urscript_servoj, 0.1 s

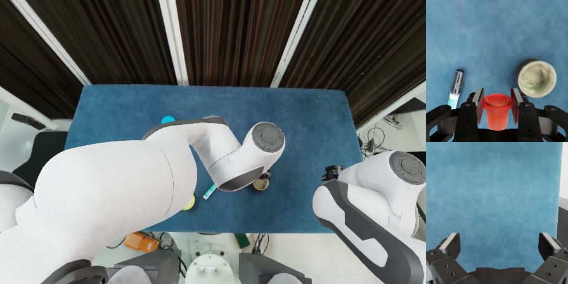R joints -8 -19 -14 -167 -9 148 31, 316 -366 130, 0 0 -100, -100 0 0, 85. L joints -4 16 -39 -132 19 145 -81, 380 -117 113, 2 -1 -100, -37 -93 0, 29. Camera 189 -6 869, 36 1 -93, 4 -100 0
servoj([-0.1364, -0.3334, -0.2479, -2.9154, -0.1569, 2.5880, 0.5416]) # right
rq_move(0) # right
servoj([-0.0675, 0.2855, -0.6818, -2.3112, 0.3321, 2.5342, -1.4160]) # left
rq_move(167) # left

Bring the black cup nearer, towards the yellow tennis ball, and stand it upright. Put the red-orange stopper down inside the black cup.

servoj([-0.1941, -0.3487, -0.3131, -2.9126, -0.1967, 2.5707, 0.4317]) # right
servoj([-0.1792, 0.4215, -0.6647, -2.1696, 0.4153, 2.4682, -1.4102]) # left
rq_move(254) # left
